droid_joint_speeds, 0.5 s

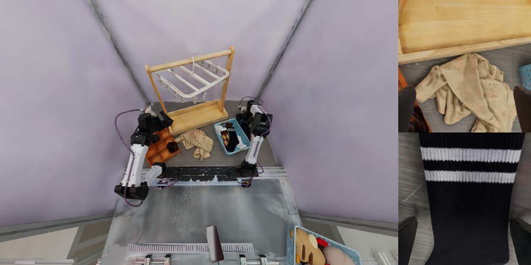R joints -12 129 100 -51 -7 -27, 431 -384 17, 18 9 -98, 28 -96 -4, 86. L joints -5 50 62 -41 5 -30, 272 245 298, 86 -18 -49, 9 -88 48, 88. Camera -188 4 950, 50 2 -86, -1 -100 -3

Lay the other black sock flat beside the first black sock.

[-0.05, -0.68, -0.49, 0.10, -0.15, 0.12, 0.01, 0.00, 0.00, 0.00, 0.00, 0.00, 0.00, 0.00]
